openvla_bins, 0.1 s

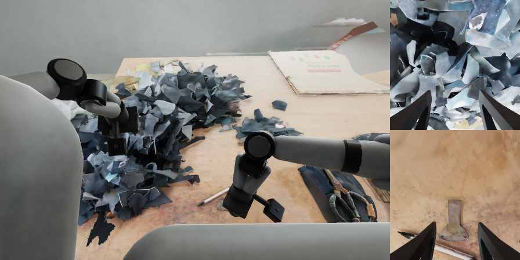R 126 234 582, 1 71 70, -54 60 -60, 43. L -215 10 598, -7 48 87, -98 11 -15, 52. Base. Camera 628, 0 -70 -72

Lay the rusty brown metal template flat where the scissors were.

127 127 130 129 128 128 125 128 128 128 128 128 128 151 128 128 128
